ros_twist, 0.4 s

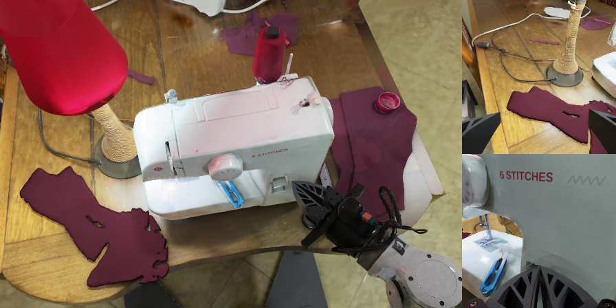R 303 -156 177, 82 53 -21, 55 -84 1, 0. L 259 412 274, 75 -33 -57, -39 -92 1, 90. Camera 106 3 796, 42 -8 -91, -18 -98 0

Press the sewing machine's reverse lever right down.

right_twist: {linear: {x: 0.025, y: 0.023, z: -0.052}, angular: {x: -0.01, y: 0.00, z: -0.02}}
right_gripper: {position: 0.000}
left_twist: {linear: {x: 0.000, y: 0.000, z: 0.000}, angular: {x: 0.00, y: 0.00, z: 0.00}}
left_gripper: {position: 0.090}
